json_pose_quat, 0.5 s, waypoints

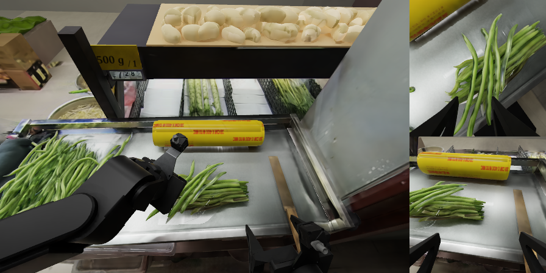R 438 -329 128, 87 14 -48, 16 -99 0, 99. L 534 -118 126, 35 -26 -90, -59 -81 1, 42. Camera 367 -176 523, 61 -5 -79, -4 -100 3
{"right": {"position": [0.438, -0.329, 0.128], "rotation": [0.040, -0.857, -0.068, -0.510], "gripper": 0.099}, "left": {"position": [0.534, -0.118, 0.126], "rotation": [0.071, 0.928, -0.300, 0.210], "gripper": 0.042}}

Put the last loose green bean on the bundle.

{"right": {"gripper": 0.100}, "left": {"position": [0.507, -0.071, 0.150], "rotation": [0.100, 0.901, -0.336, 0.256], "gripper": 0.070}}
